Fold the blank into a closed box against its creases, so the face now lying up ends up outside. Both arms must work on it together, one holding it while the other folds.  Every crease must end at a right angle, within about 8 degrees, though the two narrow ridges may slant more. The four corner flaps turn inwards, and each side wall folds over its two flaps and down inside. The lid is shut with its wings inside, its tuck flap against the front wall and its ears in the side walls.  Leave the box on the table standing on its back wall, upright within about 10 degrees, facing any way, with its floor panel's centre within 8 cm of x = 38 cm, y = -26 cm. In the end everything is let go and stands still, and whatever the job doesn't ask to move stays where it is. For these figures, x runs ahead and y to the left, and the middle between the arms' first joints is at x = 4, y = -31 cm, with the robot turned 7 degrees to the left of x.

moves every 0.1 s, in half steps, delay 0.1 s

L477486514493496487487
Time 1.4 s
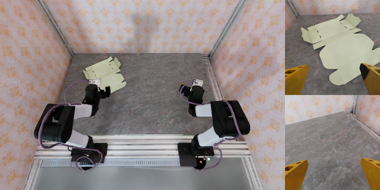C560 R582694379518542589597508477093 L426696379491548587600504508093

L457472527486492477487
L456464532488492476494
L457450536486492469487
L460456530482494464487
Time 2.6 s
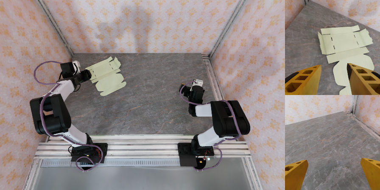C560 R582694379518542589597508477093 L402684394499568574592471528046

L477512514480496464489
L470504526482496464494
L476504512486494474500
L487506504486496477489
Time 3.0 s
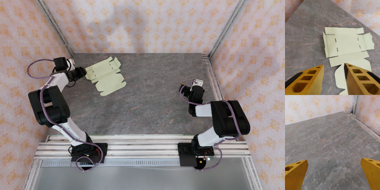C560 R582694379518542589597508477093 L394686398506573568585461535035

L493508504486498477489
L487504512489498477494
L483504508489496480500
L487504504490498481500
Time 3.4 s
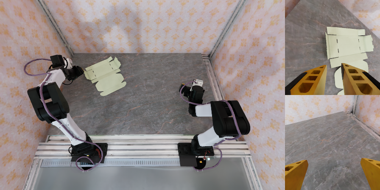C560 R582694379518542589597508477093 L392687400511576564581456539025

L493504504492498483500
L491504505492498483500
L491504505492498483500
L493502504493498487500
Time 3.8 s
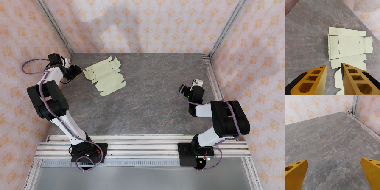C560 R582694379518542589597508477093 L390687401514577562578453541025

L497502500495498489500
L503502497496500490500
L501500499497500491500
L500500500499500493500
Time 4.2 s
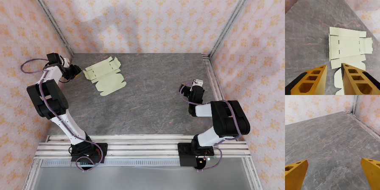C560 R582694379518542589597508477093 L390688401515578561577452542025

L500500500499500493500
hold
hold
hold
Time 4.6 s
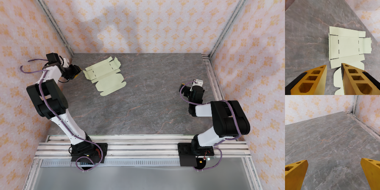C560 R582694379518542589597508477093 L390688401516578561576451542025

hold
hold
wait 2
L501524513
L502546523503498500500
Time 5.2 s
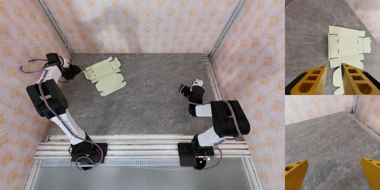C560 R582694379518542589597508477093 L390688401517578560576450542025

L505566534
L506570538507498502500
L505552528507498502500
L511546529507500502500
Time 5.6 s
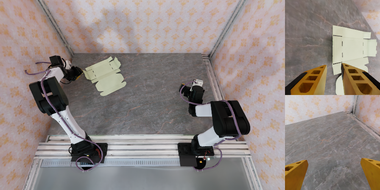C560 R582694379518542589597508477093 L389697404518578560574449544025

L511538531508500503500
L512532527507500504500
L514532526504500504500
L512526524504500504500
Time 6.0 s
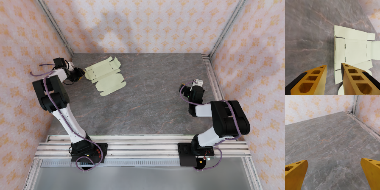C560 R582694379518542589597508477093 L390703408518577561573448544025

L509524524504500504500
L505516520506500506500
L502508523507500507500
L502502526507500507500
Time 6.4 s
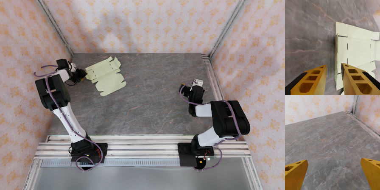C560 R582694379518542589597508477093 L391707409519577561573447544025

L504506527507500507500
L505510526504500507500
L504508524505500509500
L502504520505500509500
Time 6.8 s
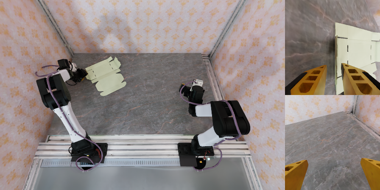C560 R582694379518542589597508477093 L392709411520577560573447544025

L500500517505498509500
L498496516505498509475
L498496516505498509475
L498496516505498509493
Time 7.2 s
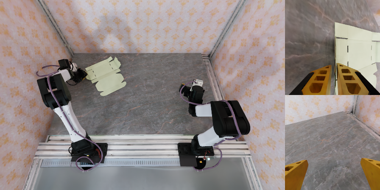C560 R582694379518542589597508477093 L392709411520577561573447544004

L500498514505498509500
L498498513504500507500
L498500507
L497500503
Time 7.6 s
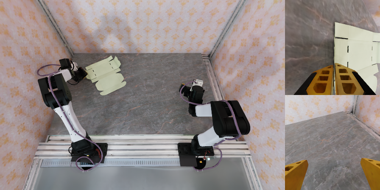C560 R582694379518542589597508477093 L393709413518576562574448543001

hold
hold
hold
hold
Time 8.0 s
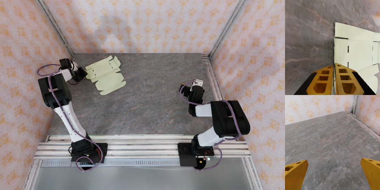C560 R582694379518542589597508477093 L392709413517576562574449543001

hold
L520500495500506500500
L540498490500512500500
R480490500493496507489 L568498484500522500500
R459478501486492517489 L591498474500528500500
R452468502483490519494 L588494468499528499500
R442452509485490525488 L598494461497532497500
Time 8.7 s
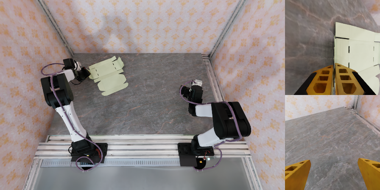C560 R579693379514548587597510479083 L401709413520576562578450536001

R439460503480490528488 L604494458496534496500
R444476496475490526494 L596492458496532496500
R442476492473488526489 L601492455494534494500
R439472492474488528489 L606492454494534494500
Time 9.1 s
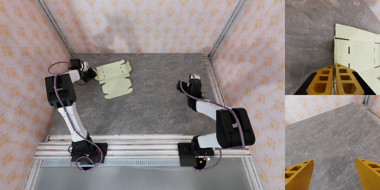C560 R571688381504556583597519483067 L413709412527576559583450525001

R442470492477490525494 L596490452494530494500
R438470490477488528489 L600490451493532493500
R437474489475488529489 L600490451493532493500
R441476490478490526494 L590488452493530493500
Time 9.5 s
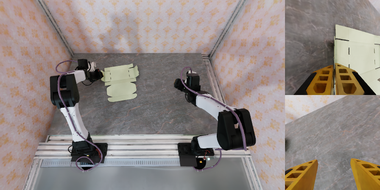C560 R563685381493565576595528485052 L426710410534576556586450514001

R437484492477490528490 L596488450493530493500
R434498492474488528491 L599490447492532494500
R441508493473490526495 L590490450492530494500
R438512493473488526490 L594488448492530494500
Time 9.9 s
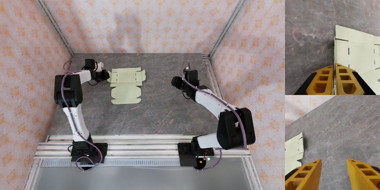C560 R555683381482569570592537487043 L437710409540576551587451505001

R438510490473488526490 L587486452493528493500
R438504493475488526495 L583488454493526493500
R453500495481492521500 L559488457492522494500
R459500495484494518490 L549488461494518494500
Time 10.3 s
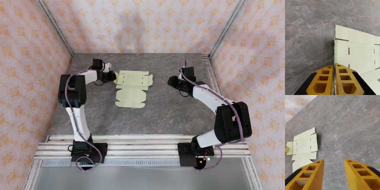C560 R547685380471574561588545488034 L450710406546576546587450495001

R463500494484494515490 L542488465494516494500
R463500496486494514495 L543486467494516494500
R468498498487494512500 L543488467493516496500
R470498498488494511500 L537486470493516496500
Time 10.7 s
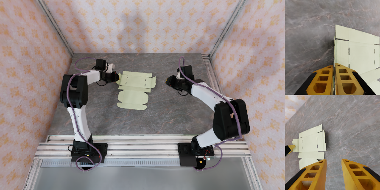C560 R543685380465575556586550487024 L455710405548576544586450491001

R473496498488494511500 L532488472493514496500
R473496498490496510500 L530488474494514494500
R475496497490496510500 L530488474494512494500
R475498497490496510500 L530488474494512494500
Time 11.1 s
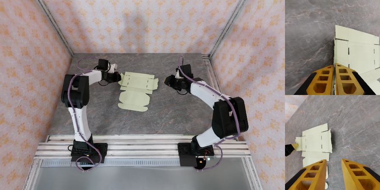C560 R541685380461576553584552487024 L459710404550576542586451488001

R479498498491496508500 L526490475494512494500
R483496500493496507500 L519490476494510494500
R487496498494498506500 L513488479494508494500
R489494500496498504500 L512488480494508494500
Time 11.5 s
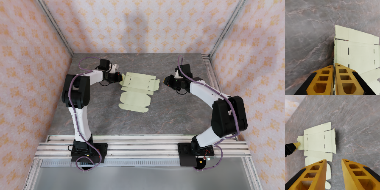C560 R539686380459576551583554486024 L460710403550576541586450487001

R489494500 L512488480494508494500
R489494500 L512490480494508494500
R492496500 L510490482496508496500
R493500498 L507490487497506497500
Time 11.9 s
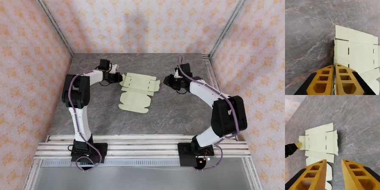C560 R539685380458576550583555486024 L461710402552576539585449486001

R497502497 L504488493
L502488496
L501490499
L500490500
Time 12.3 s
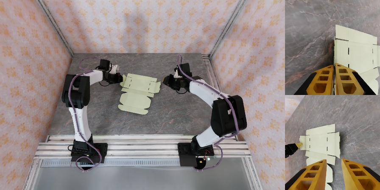C560 R538685379458576549582555486024 L462710400554576536584448485001

L499490501
L500490503
L500492503
L500498503
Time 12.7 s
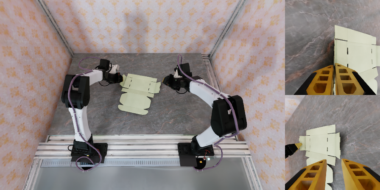C560 R538685380458576549582555486024 L462708400554576536584448485001

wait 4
R493524504501502501500
R484546507501504504500
R479568509503506506500
R480584508504508507500
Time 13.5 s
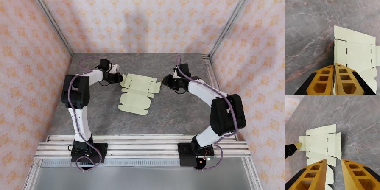C560 R536688380457576549582556485024 L462708400554576536584448485001

R483582511505510509500
R484568518508510509500
R490542521511510506500
R488528525513508505500
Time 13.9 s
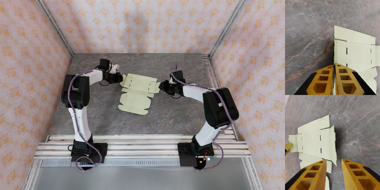C560 R533702380455576547579558482024 L462708400554576537584448485001

R488524525511506503500
R492522521510506502500
R495524518507506499500
R497516520507506499500
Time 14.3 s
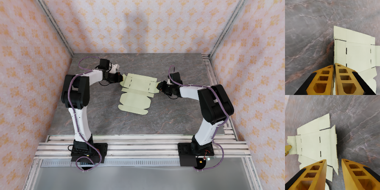C560 R530706382454574549578560482024 L462708401554576537584448484001

R497514523509506497500
R498510524509506497500
R495502527510506499500
R495496530511506497500
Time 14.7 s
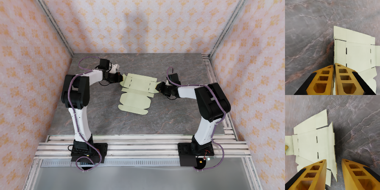C560 R528709382453575547578560482024 L462708401554576537584448484001

R492496530511506497500
R495496527509506497500
R501498521509506497500
R507498519509506497500
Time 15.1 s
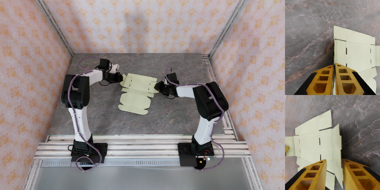C560 R526709384453574548578561483024 L462708401554576537584448484001

R508498517509506497475
R508498514509506497475
R507498516509506497492
R508498514506506497500
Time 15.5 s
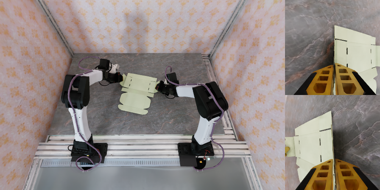C560 R526709384453574549578561483001 L462708401554576537584448484001

R508500511506506497500 L499502496
R508498511506506497500 L499504496
R510498510506506497499 L499504496
R508498509504506499499 L499504493
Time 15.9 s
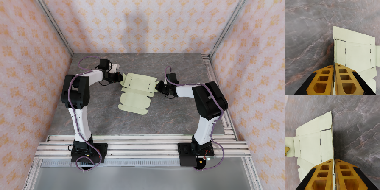C560 R526709385454573550578561483001 L462708401554575538584448484001

R507500504 L499504493
R506500503 L499504493
R506500503 L500504492
R504500502 L500504492
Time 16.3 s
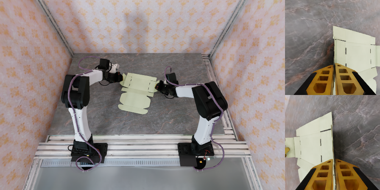C560 R526709386454573551578561484001 L462708402553575539584449484001

R504500502 L500504494
R506502500 L500502494
R506502500 L500502494
R503502500 L500502494
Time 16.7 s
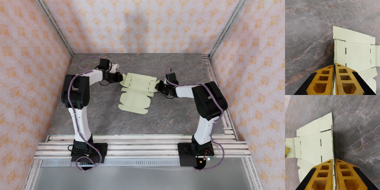C560 R526709386454572552578561484001 L462708402553575538584449484001

R503500500 L502502496
L500502497
L500502497
L500502497
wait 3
R498474504499500496500 L513478496495504491500
R496448507499500493500 L524456496493506484500
R493444510503498506500 L526454498491508473500
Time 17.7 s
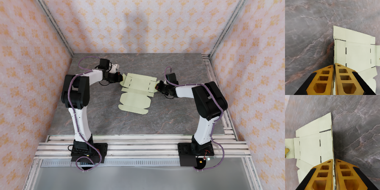C560 R526709385455573551578560483001 L462707401554576537584448485001

R493440513508498520500 L523460498491508462500
R491442511513498534500 L521472496491508456500
R491446511516496546500 L518482496490510452500
R490446513519496554500 L521490496491510450500
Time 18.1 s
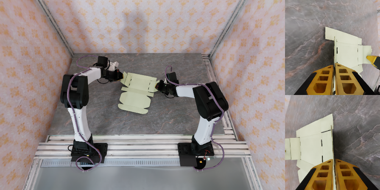C560 R526708385453572551576563482001 L465701401565569533575435488001

R487440518521496557500 L524496499493512449500
R483438522523496558500 L527498499494512448500
R483444522524496557500 L528498498494512445500
R485456520520496541500 L526500495495512457500
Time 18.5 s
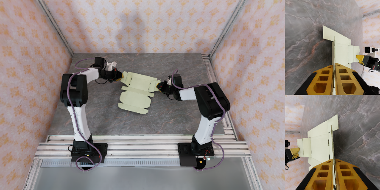C560 R526705386438556555558580484001 L466700401578556529560421491001

R488466514515494527500 L521504491499512470500
R491466514512494516500 L517504492500510480500
R494472511513494510500 L513504493502510484500
R498482507510496507500 L513508493502508487500
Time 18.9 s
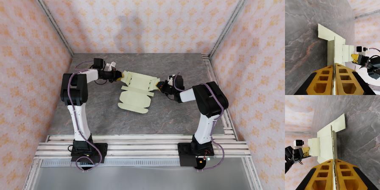C560 R524702387432546557548587487001 L467699401583548528551414494001

R501486507507496504500 L513510493503508489500
R501492504506496503500 L510510493503508492500
L509506495503506492500
L506500497503506494500
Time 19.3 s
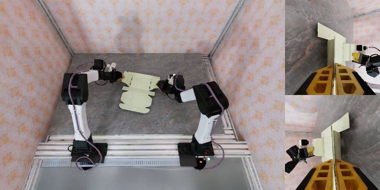C560 R524700388430542558545589490001 L468701401585545526548413493001

L504496499506504497500
L503494500504504499500
L503494500
L501496501
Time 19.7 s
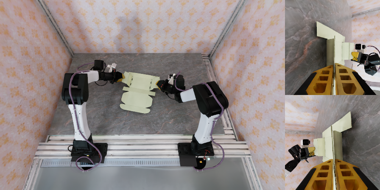C560 R524700388430541558545589492001 L468701400587543525546411493001

L500498503
hold
L500498503
hold
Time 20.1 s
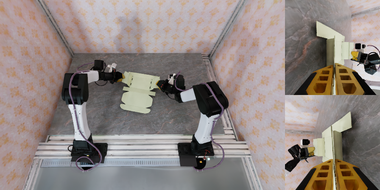C560 R524700388430541558546589492001 L468701400587543524546411492001

L500498503504500502522
L500498503504500502522
L498500504500496503514
R483500488499492501500 L494504508496492504500
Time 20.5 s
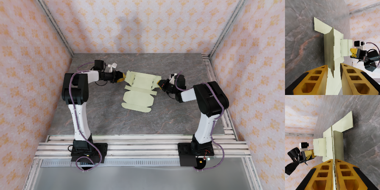C560 R527700390433542561546588490001 L469700399589541523544411488021

R478500485499490501500 L493504510496492504500
R482500487499490501500 L493504510496492504500
R483500488499492501500 L474496505496492504506
R485500490499492501500 L456486498497492506506
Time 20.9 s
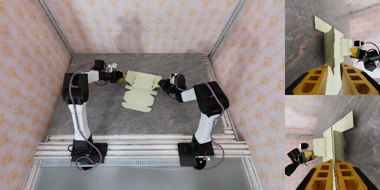C560 R527700390433542561546588490001 L469700399588541523544411489023

R489500491499494501500 L442474489500496506500
R493500493 L428460483506498506500
R494500494 L448448475522506512500
R496500496 L477436467538514516500
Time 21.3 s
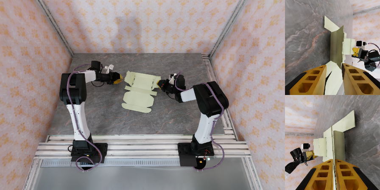C560 R525700389432542560546588491001 L462701397587544523547412494026

R503486486494510494500 L502434459549520519500
R509470475490524487500 L509446455550522524500
R516456468489536483500 L511456456550522526500
R526444464488546479500 L508460459552522528500
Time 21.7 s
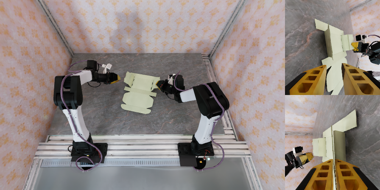C560 R523699387433545560548587488001 L460694391585546524552418474026

R536452468486552477500 L506460461552522528500
R544470471484558474500 L506460461555522528500
R549482473482560473500 L506460461555522528500
R549478476484562471500 L506460461555522528500
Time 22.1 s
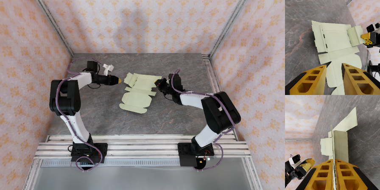C560 R521689381447552567552582478001 L462691385583551525556433452026

R548478490491550476500 L505458465555522528500
R548474504499540484500 L505458468555522528500
R549482508502530490500 L505460468555522528500
R542484507502524493500 L505462465555520528500
